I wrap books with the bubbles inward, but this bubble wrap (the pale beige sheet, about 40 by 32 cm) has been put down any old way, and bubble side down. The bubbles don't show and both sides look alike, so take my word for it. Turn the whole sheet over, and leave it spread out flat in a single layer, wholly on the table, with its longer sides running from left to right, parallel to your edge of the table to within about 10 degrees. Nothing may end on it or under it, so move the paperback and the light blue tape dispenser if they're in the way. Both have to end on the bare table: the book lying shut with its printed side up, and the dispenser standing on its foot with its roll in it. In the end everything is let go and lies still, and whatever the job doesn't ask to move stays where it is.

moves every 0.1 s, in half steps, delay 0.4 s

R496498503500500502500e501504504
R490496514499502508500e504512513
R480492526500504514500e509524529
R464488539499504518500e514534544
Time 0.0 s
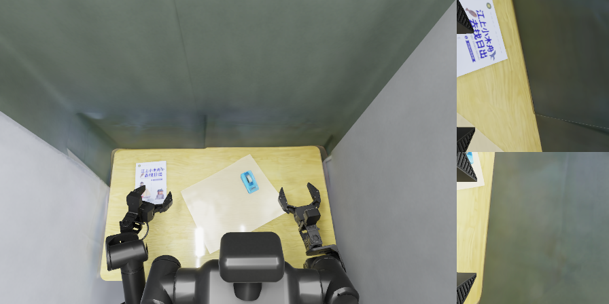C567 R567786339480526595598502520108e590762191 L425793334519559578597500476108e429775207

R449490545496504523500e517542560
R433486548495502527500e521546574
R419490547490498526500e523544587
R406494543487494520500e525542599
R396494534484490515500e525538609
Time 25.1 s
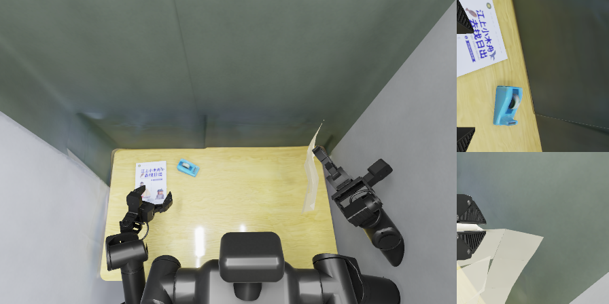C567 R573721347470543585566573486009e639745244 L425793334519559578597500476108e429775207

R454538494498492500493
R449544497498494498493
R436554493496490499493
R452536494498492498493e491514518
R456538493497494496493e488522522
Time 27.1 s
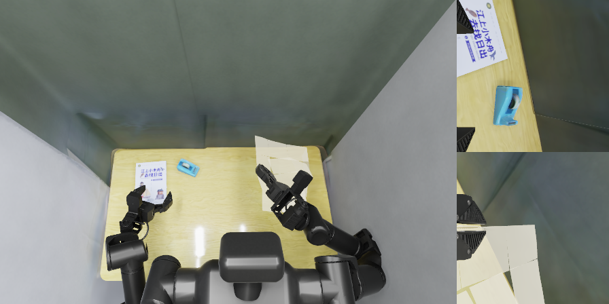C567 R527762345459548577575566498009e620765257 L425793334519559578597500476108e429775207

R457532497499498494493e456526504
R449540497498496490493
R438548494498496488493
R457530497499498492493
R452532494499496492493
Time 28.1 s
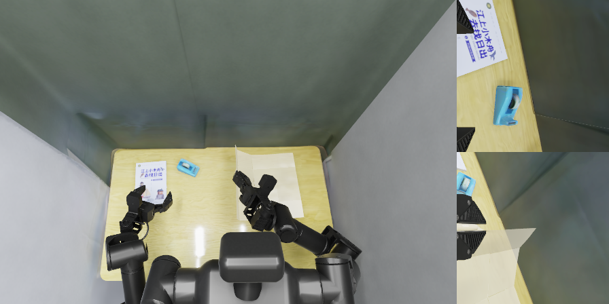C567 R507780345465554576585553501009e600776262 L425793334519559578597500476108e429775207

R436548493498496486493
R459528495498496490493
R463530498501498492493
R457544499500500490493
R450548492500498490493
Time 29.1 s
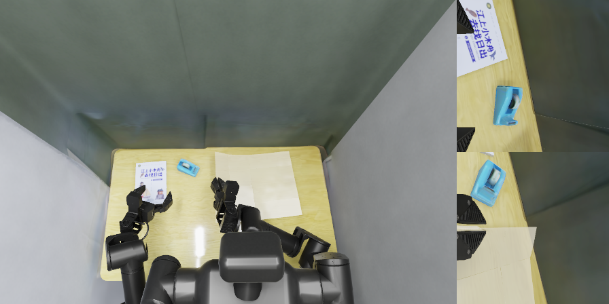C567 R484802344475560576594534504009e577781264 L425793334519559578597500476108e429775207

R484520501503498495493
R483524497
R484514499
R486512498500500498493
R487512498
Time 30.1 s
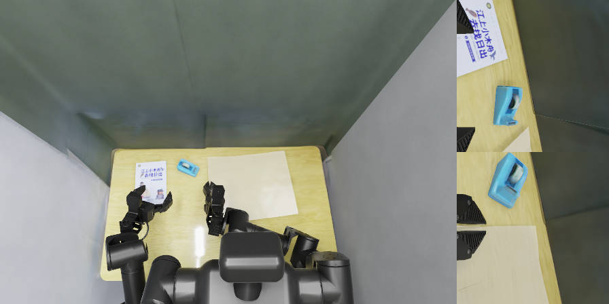C567 R476814343478562575596528504009e569780266 L425793334519559578597500476108e429775207

R496500499
R496500499
R495500497
R495500497
R497500496
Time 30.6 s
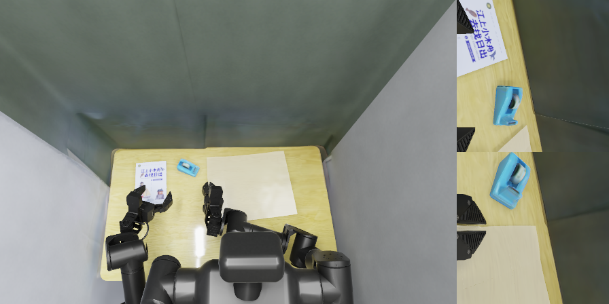C567 R475815343479562576596527504009e568779268 L425793334519559578597500476108e429775207

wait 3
R500500500500500500533
R500500500500500500533
R500498500500500500527
R500498500500500500511
hold
hold
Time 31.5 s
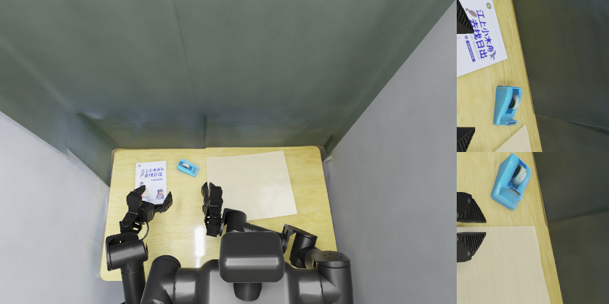C567 R475815343479562576596527505021e568779268 L425793334519559578597500476108e429775207

hold
hold
R500486500
R500474498
R500442498
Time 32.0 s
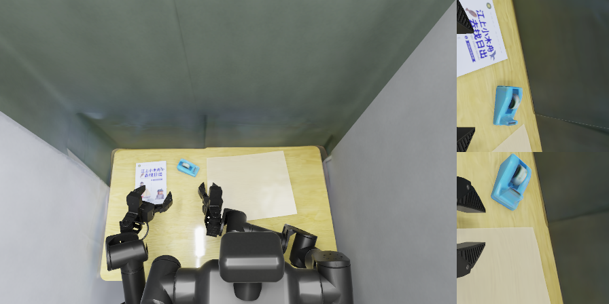C567 R475815343479562576596527505040e568779268 L425793334519559578597500476108e429775207

R501418496
R497404496
R497404494
R498440498
R496474503
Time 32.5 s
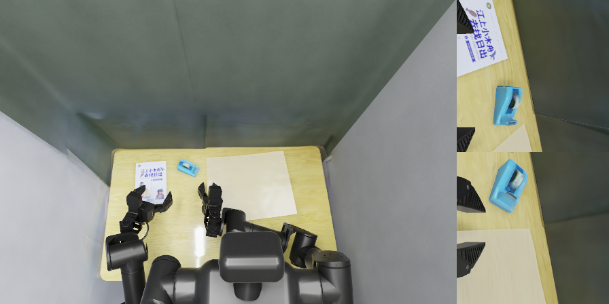C567 R475808341480563575596526504040e568779269 L425793334519559578597500476108e429775207

hold
hold
R505502505e502500500
R517504513498500502500e511504492
R537510526497502505500e523510482
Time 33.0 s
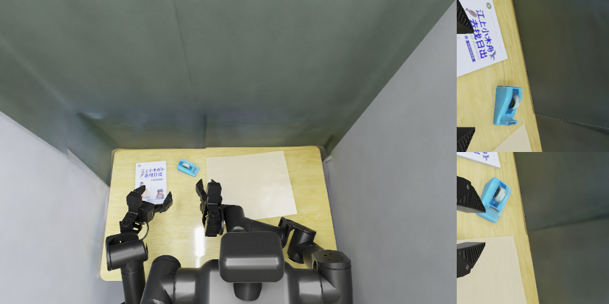C567 R475794340479562576596527505040e567778272 L425793334519559578597500476108e429775207

R562518540495504505500e535514470
R583524546495506505500e546516462
R609526552495506505500e557516452
R631532550496506503500e565514444
R652532547498508500500e572508437
R665532536499506496500e576504432
R675528524501504492500e579496429
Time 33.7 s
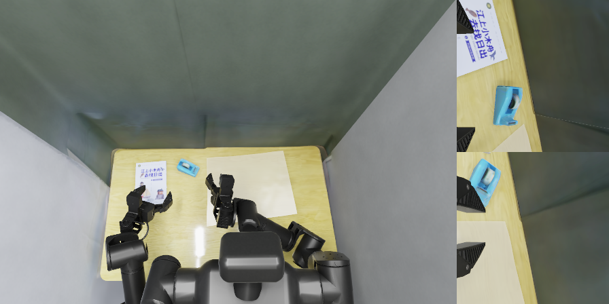C567 R487796348477563574595531503040e574780266 L425793334519559578597500476108e429775207

R681522511502502487500e581488427
R678516497501498484500e579480427
R666508487501496482500e576474432
R652500478502494479500e570470437
R633496473502494479500e563466442
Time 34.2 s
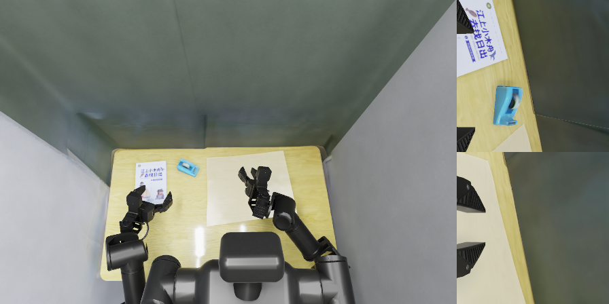C567 R524803358480563575596529502040e592781251 L425793334519559578597500476108e429775207

R613494470499494480500e553468452
R587492473499492482500e543470466
R561490479500494488500e532476474
R538496485499496492500e519484482
R515500493e509494494
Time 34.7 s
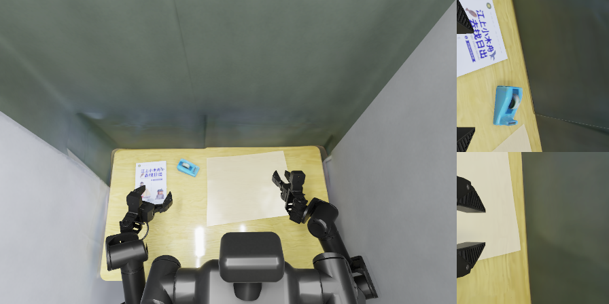C567 R560804353485565574599513508040e608775236 L425793334519559578597500476108e429775207

R504500499
hold
hold
hold
R500522512
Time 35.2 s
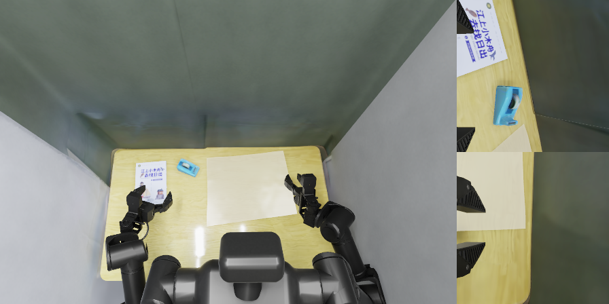C567 R571802349488567573599506511040e614771232 L425793334519559578597500476108e429775207

R498540521500496500500
R495548519
R498530513
R497526507
R499524506
R499526504
R498522502
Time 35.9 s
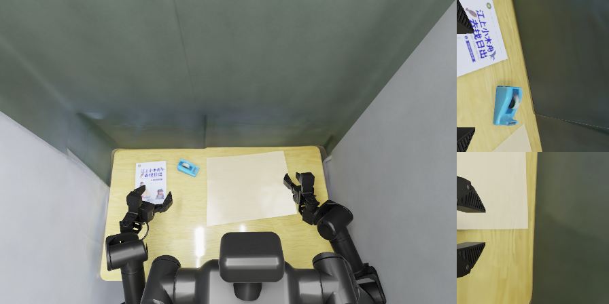C567 R570809353486567573599506513040e615770232 L425793334519559578597500476108e429775207

R498514502
R498512500
R500514500
R500518498
R500518498
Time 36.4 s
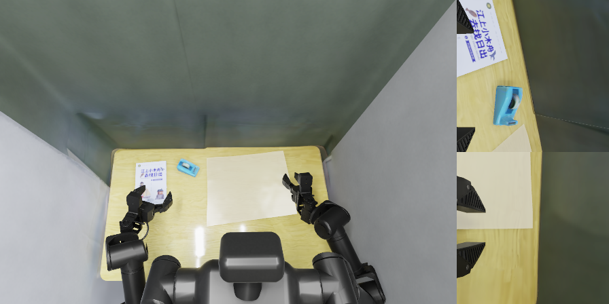C567 R570814354486567573599506513040e614771233 L425793334519559578597500476108e429775207

R500512498
R500506498
hold
hold
R500502500500498500460
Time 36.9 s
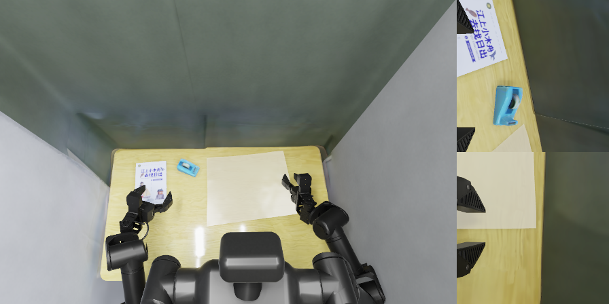C567 R570817355486567573599506513040e614771232 L425793334519559578597500476108e429775207

R500502500500498500460
R502502500500500498470
R500500500500500500490
R498500500500500500493
R500500500500500500493
